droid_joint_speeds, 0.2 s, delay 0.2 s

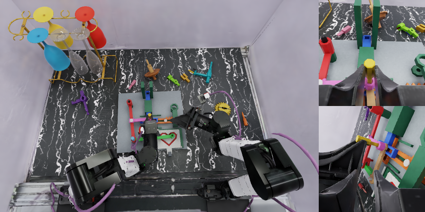R joints 13 97 22 64 -47 55, 295 -84 121, 48 87 -13, 35 -33 -88, 24. L joints -64 117 38 83 -66 2, 309 24 111, 100 4 3, 4 -100 4, 15. Camera 73 -3 839, 37 -2 -93, -2 -100 1

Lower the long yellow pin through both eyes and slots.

[0.00, 0.00, 0.00, 0.00, 0.00, 0.00, 0.74, 0.01, 0.02, 0.01, -0.01, 0.01, 0.01, 0.88]
